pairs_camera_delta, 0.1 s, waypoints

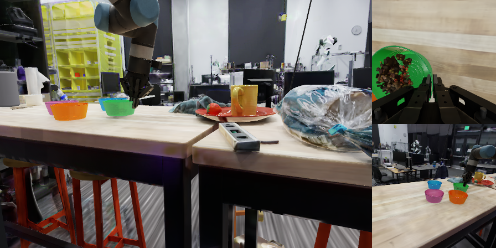R -183 -74 841, -20 94 26, 93 27 -26, 3. Camera 131, -1 -98 -19

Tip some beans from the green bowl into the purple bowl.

position x=+0 y=+5 z=+1 rotation rx=+0.1 ry=+0.0 rz=+0.1 grip=-3
